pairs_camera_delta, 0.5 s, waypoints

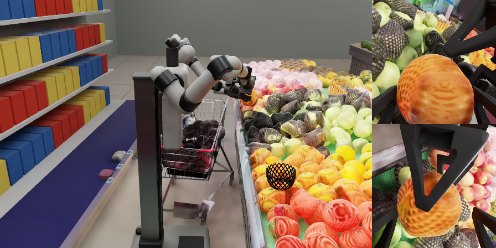R 329 -166 1865, 19 39 90, 27 -90 34, 89. L 330 -154 1904, 72 31 -62, -61 -15 -78, 85. Base. Camera 628, 0 -94 -34

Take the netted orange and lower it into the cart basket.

R: position x=-1 y=-17 z=-66 rotation rx=+0.8 ry=+2.5 rz=+1.9 grip=+1 | L: position x=-28 y=-5 z=+33 rotation rx=+2.0 ry=-0.2 rz=+1.2 grip=-10 | base forward=+0 left=+0 turn_left=-0.1
